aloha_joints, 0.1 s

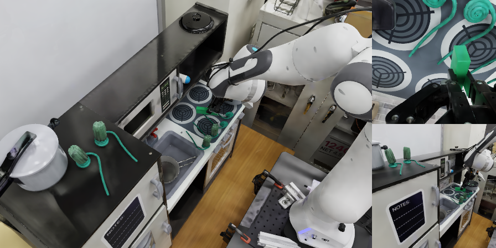R joints -12 6 -7 -141 40 157 -78, 514 -163 65, 34 13 -93, -37 93 -1, 15. Camera 215 506 964, 31 -50 -81, -85 -53 0
[-0.209, 0.098, -0.122, -2.457, 0.705, 2.745, -1.365, 0.17]

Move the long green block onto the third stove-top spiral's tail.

[-0.214, 0.159, -0.115, -2.429, 0.761, 2.756, -1.426, 0.00]
